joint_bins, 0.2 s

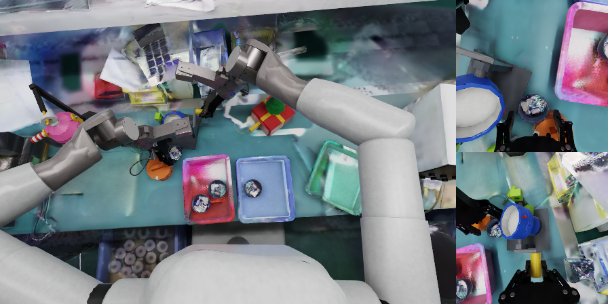R joints 88 5 -110 -55 70 35 44, 479 113 118, -8 52 -85, 97 -14 -18, 18. L joints -81 67 103 -112 -35 46 -41, 362 226 63, 7 -25 -96, -97 -26 0, 69. Camera 138 3 855, 27 4 -96, 1 -100 -4

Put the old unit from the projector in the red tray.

128 128 128 128 128 128 128 0 130 127 129 129 128 126 130 254
